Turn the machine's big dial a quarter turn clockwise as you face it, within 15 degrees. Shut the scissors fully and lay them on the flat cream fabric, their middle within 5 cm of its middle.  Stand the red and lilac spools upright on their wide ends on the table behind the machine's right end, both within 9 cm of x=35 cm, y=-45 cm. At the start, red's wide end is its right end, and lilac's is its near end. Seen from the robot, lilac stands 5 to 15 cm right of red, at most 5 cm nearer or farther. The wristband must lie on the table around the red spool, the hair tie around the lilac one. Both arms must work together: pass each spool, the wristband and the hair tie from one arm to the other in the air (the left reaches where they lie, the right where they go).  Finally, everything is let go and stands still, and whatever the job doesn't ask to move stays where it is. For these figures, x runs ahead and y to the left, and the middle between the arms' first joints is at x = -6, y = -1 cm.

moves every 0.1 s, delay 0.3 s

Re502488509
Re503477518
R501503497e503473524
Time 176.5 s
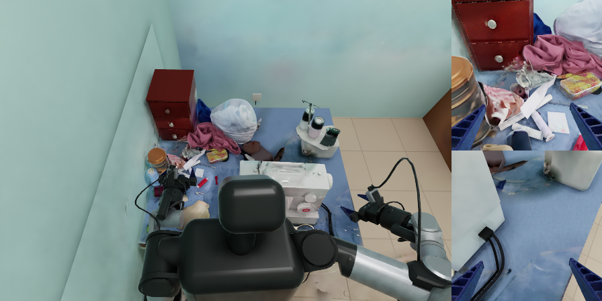C556 R632761362456559567585503552104e628679272 L447759405508525596600501491103e442754273

R501504495e502475526
R501504496e501477528
R500503497e500480530
R498505498e500482534
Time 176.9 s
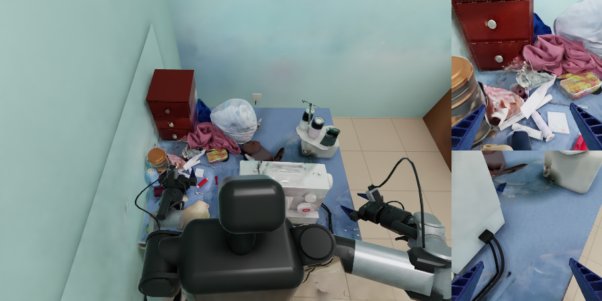C556 R632760363456558568585503552104e628672279 L447759405508525596600501491103e442754273

R496506499
R495506501
R495503505
R496502504
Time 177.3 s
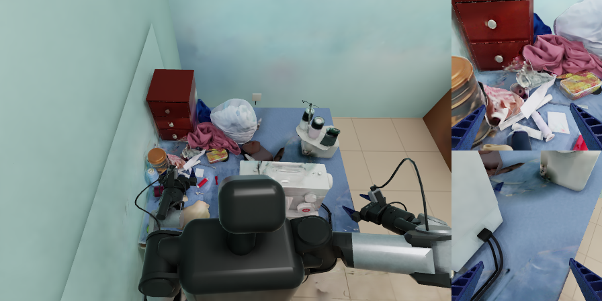C556 R633760361457559568586504551104e628665287 L447759405508525596600501491103e442754273

R498501502
R499502499
hold
hold
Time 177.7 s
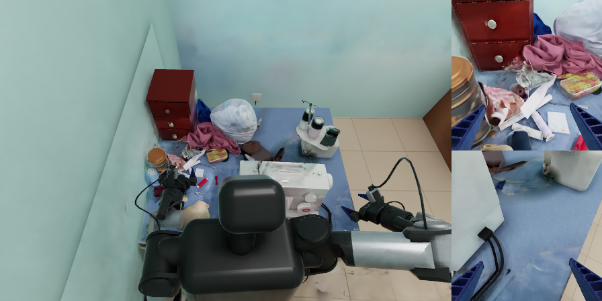C556 R632761362456559568585503552104e628664290 L447759405508525596600501491103e442754273

hold
hold
R492499496504500499482 L496504488500501500460
R485498492508499497482 L492509476499501501460
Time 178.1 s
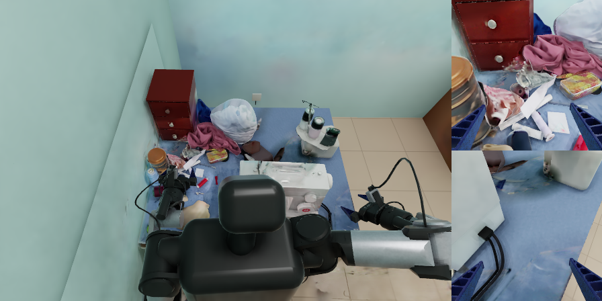C556 R632761362456560567585503552104e628664290 L447759405508525596600501491103e442754272

R473497483513500495490 L484518456498500502460
R462495480518501493500 L480520443498498501460e481463439
R452496477520503492500 L476525433494496501466e487453434
R447496478521504491500 L479524430493496501482
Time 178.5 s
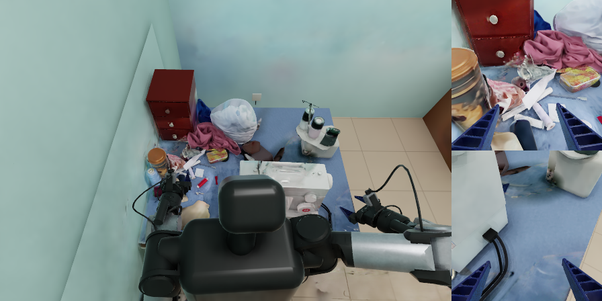C556 R628760360458555572584495554087e627664284 L445761398509525596600501490064e439750265

R446497481521506491500 L478522429492495500495
R448498484520507491500 L477523429491494499500
R451498488519509491500 L479520433490494499500
R454498490517511490500 L479519435489494499500
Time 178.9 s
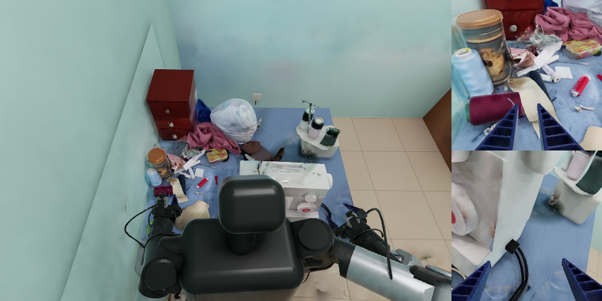C556 R610758350468537587583466545087e619671260 L436769372504531595600502495025e436732241

R459498492515513489500 L484513451492496499500
R465499493513514488500 L489510465494497500500
R478500495509512491500 L495505484497499500500
R488500497505510494500 L498502494
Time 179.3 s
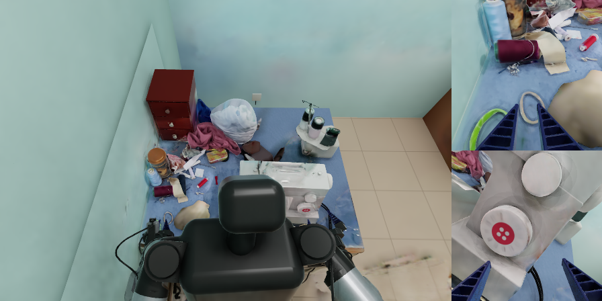C556 R591757345484516597579442522087e598689237 L428777346497543590600500503024e436710228

R495501499502505496500
R498501500
hold
hold
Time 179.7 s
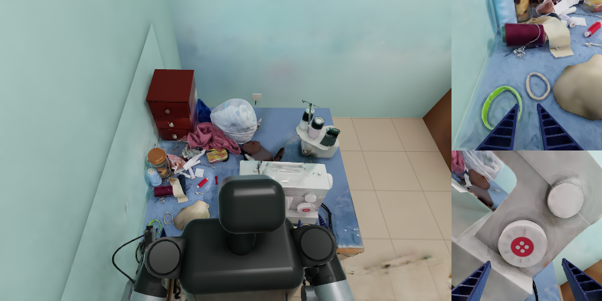C556 R583757343501506600572431503087e577700230 L427779340496547588600500504024e436703226

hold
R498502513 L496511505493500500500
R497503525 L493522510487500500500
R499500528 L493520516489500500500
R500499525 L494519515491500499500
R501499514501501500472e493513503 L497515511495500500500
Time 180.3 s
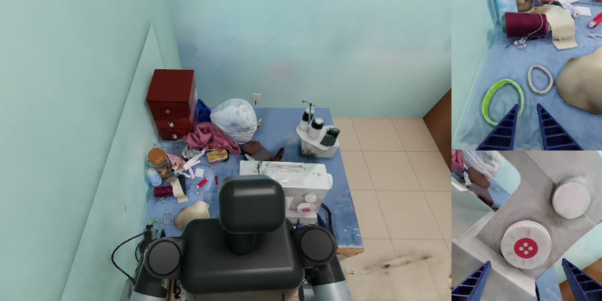C556 R583758346501506600572431503087e575703230 L425783340496554584600500505024e435705227

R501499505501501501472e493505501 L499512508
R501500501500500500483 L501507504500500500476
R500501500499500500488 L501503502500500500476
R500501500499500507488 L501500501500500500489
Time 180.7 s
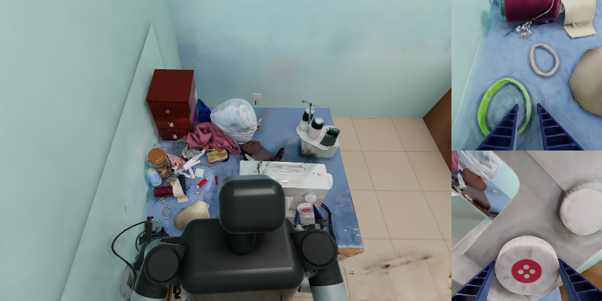C556 R582758354502505600572431502073e574710232 L423790344496563578600500505024e433715231

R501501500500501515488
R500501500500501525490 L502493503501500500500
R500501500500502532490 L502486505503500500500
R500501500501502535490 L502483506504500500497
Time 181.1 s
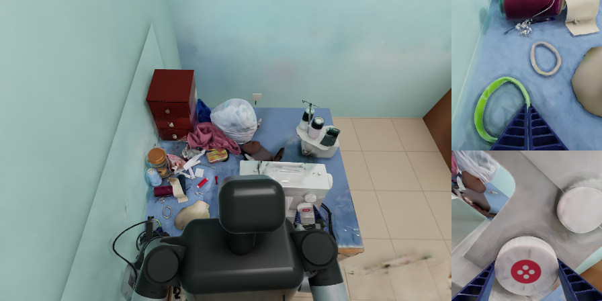C556 R582758354502505600577436502071e575710232 L423791345496563578600500505004e433717231

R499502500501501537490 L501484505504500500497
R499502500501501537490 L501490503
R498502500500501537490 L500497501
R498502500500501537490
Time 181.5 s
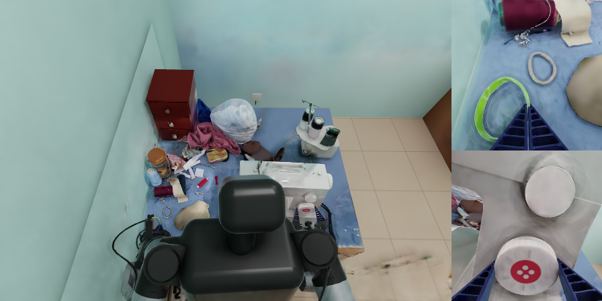C556 R583757354502505600598478499072e582707233 L424786347496560580600500505003e434716231

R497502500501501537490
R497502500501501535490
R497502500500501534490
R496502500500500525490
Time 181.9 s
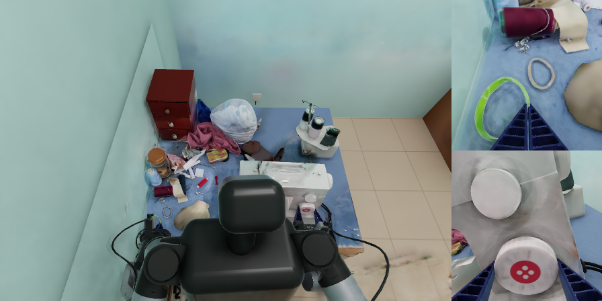C556 R584758354503505600594533496072e593704236 L424785347496559581600500505003e434715231

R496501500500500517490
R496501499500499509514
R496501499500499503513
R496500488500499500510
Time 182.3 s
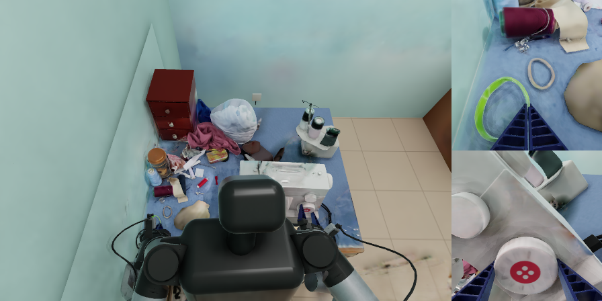C556 R584758354503505600573568495072e601703240 L424785347496559581600500505003e434715231

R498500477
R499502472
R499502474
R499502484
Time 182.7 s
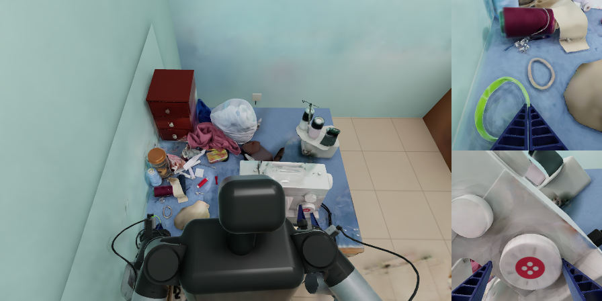C556 R583757351501504600570571496083e602701241 L424785347496559581600500505003e434715231

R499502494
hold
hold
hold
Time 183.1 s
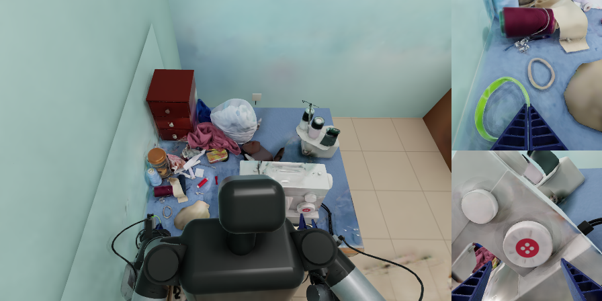C556 R583757343501504600570571496083e603696240 L424785347496559581600500505003e434715231

hold
R499489499503497496460 L508495509503502499497
R498477499507494492460 L517491518505505498497
R499458500513489484460 L532483532509508497497
R498444501517486479473 L541476542513510496497
R496438502520483477486 L548470547515512495497
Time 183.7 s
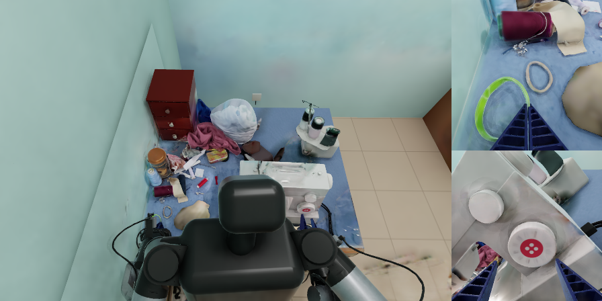C556 R582754343498502600572569500061e604694241 L426784349498557582600499503003e433717232

R495436503521481477500 L549469546514513495497
R493439508522479476500 L550466544513513496497
R491441512522477475500 L550464542512512496497
R489448522520474475500 L551461540511512497497
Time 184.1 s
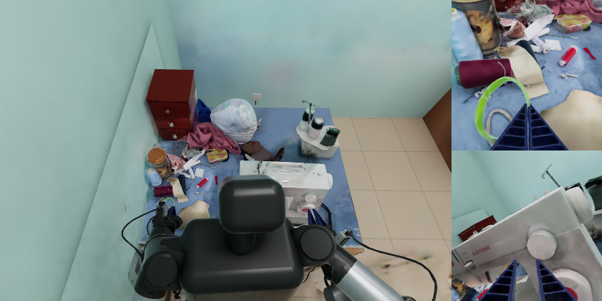C556 R580732343474480595585542532025e611684247 L442774366513541590599494488003e429726239

R488456530517471475500e522483538 L551458538511513497497
R484465539512468475500e524487549 L552455535510513498497
R482472545507468475500 L552455532509513499497
R477480548500470473500 L552451528508513500497
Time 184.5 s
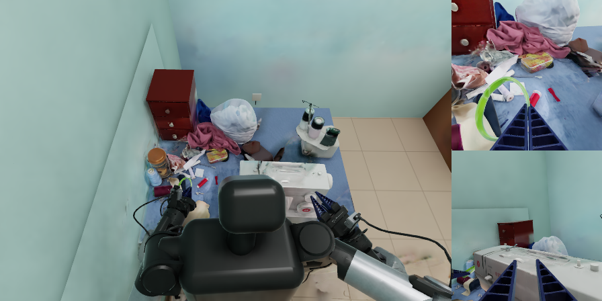C556 R576709350436471571574500567025e621673261 L462759383531525592595493470003e426739254

R477484550496473470500 L552450525507514501497
R478484548492483466500 L553447520507514502497
R479483546491491463500 L553447516506514503497
R481482538493502463500 L556448509504515505497
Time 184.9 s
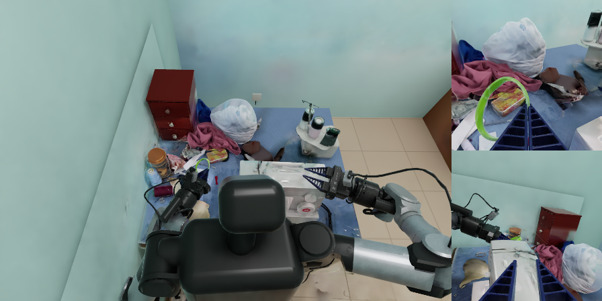C556 R567701367405499532531479593025e628667284 L483741395548515587588497452003e425749278

R482481533496509463500 L557449505504516506497
R487483524499515464500 L559454495503517507497
R488484518501519464500e490487531 L560461487501518509497
R492487511504517472500 L563469476500518511497
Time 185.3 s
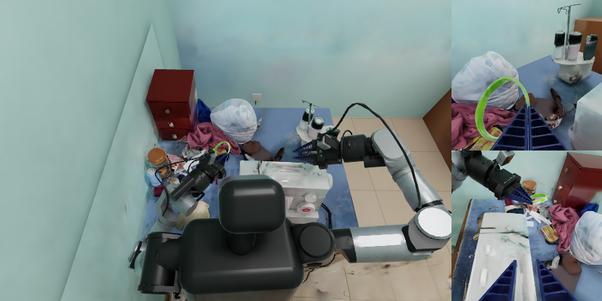C556 R560698383415549520514485598025e628663303 L505721401564514576576505435003e427749308

R493489507505513479500e490488519 L563477471499518512497
R495493501503505490500 L560488465497517512497
R498499499 L554495465497515512497
L540499471497512509497
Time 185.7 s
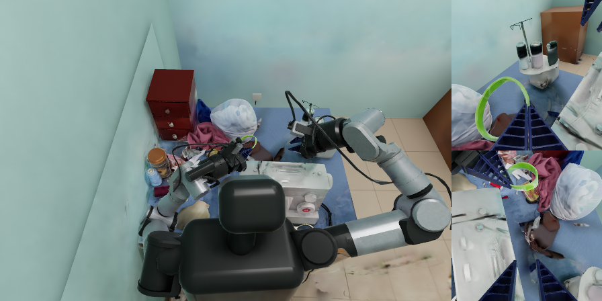C556 R557694389449578536529477593025e625659313 L530707394578524557556513418003e436737336

L526500480498508506497e511474517
L511501492499503503498e500483510
L503500499
hold
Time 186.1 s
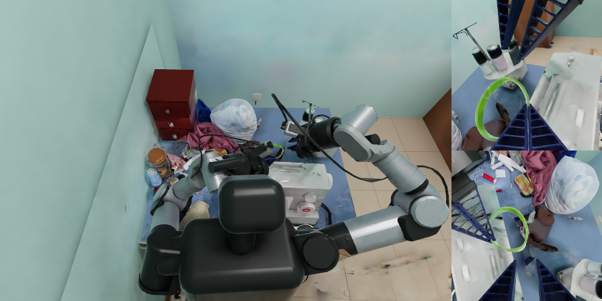C556 R556694389454581538530474592025e623658315 L549705381584537540537515408003e449726349

hold
hold
hold
R495507504
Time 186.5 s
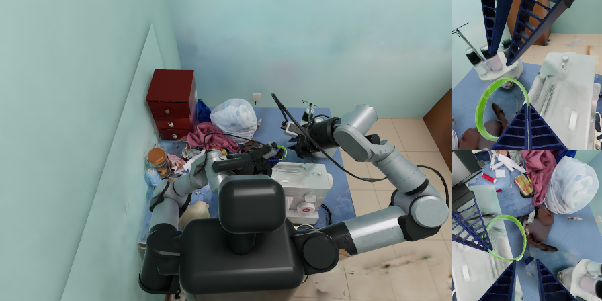C556 R556694389454580538530473592025e623658315 L551705380584539538535516408003e448722352

R489513507
R486519507
R486520508498499500500
R489517506
R492514506
R496508503500500500475
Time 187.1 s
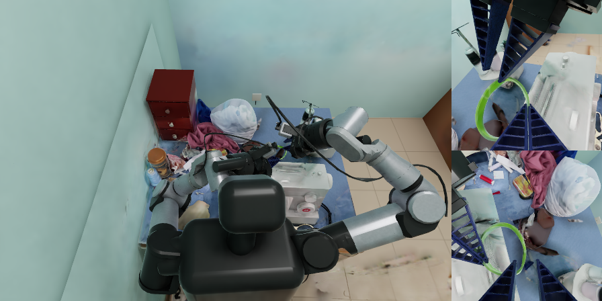C556 R552699392454580538530473592025e622658318 L551705380584539538535516408003e448722352

R499504500500500500475
R500500500500500500488
hold
hold
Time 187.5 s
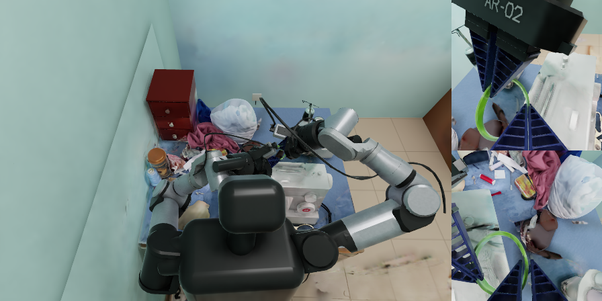C556 R549703393454581537529474592008e621658321 L551705380584539538535516408003e448722352

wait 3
L500500499500500500517
L500500499500500500517
L490495495500500500513
L479491491e482492503
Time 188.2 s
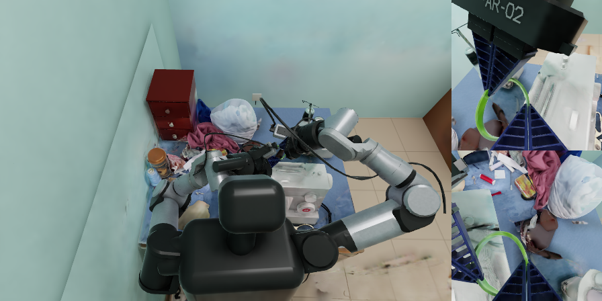C556 R549703393454581537529474592004e621658321 L551705380584539538535516408005e448722352

R512499500500504502498 L472490496500497492500e471510490
R524498500500508504498 L470492501500495485500
R544496499501514507498 L459505514498490480500
R557496498501518509498 L451511525497486478500
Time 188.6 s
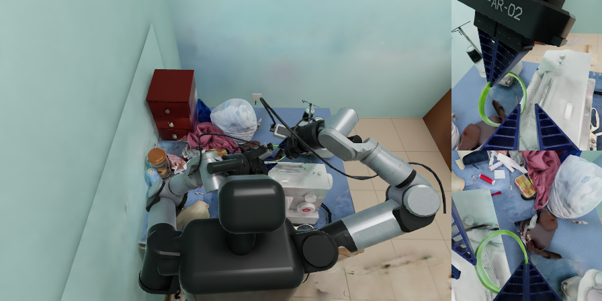C556 R550703393454581538530474592003e622658319 L546703378584537539536515408019e443723350

R567497498502520511498 L444523529495483480500
R568498497503520512498 L441527529496483482500
R571502497504521513498 L440535524496482487500
R570505498505520514498e502522455 L440540519496482490500
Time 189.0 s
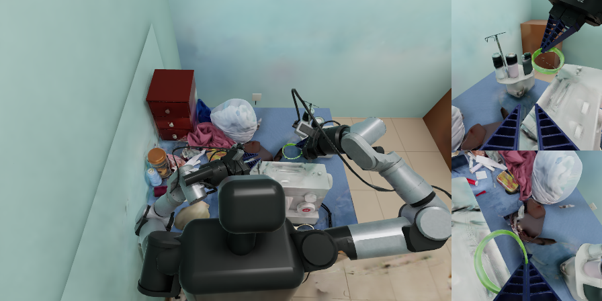C556 R569701393455575548551477583003e627662304 L529704385585513551551501414019e430739331

R570511498506519515498e499523461 L443544509496482493500
R568514498507518515498 L444549505494482496500
R565526498506516514498 L447550497494483499500
R561535499507514514498 L447550493494483500500
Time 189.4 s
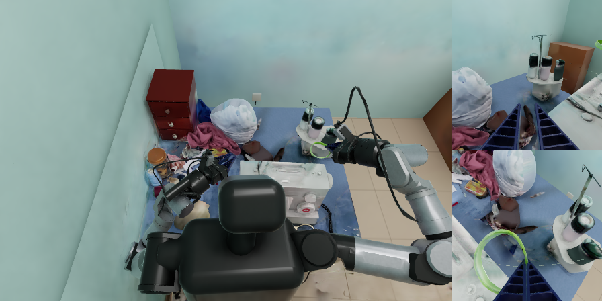C556 R597702393458563565576485564003e629669285 L506717393571500570570488429019e423749300

R549550499505511512498 L447551486492484502500
R539560499503508509498 L447550482492484503500
R519567503499503507498 L448547478492484505500
R507570506498501506498e506522519 L449547475490484506500
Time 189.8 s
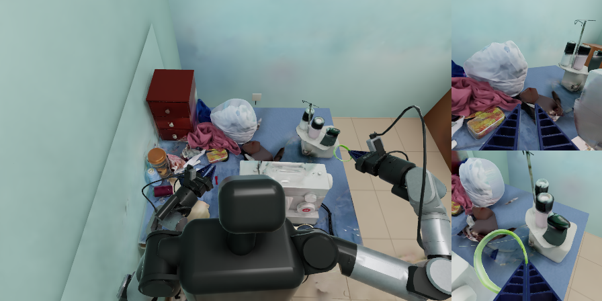C556 R623713393462547579589495545003e629679276 L484736392552505585584482449019e423748273

R492570512496497503498e507516528 L449544471490485506500
R486571514492496500498 L450542468490486507500
R479567517490494497498 L450543465489486508500
R476566517489494495498 L451542464488486508500
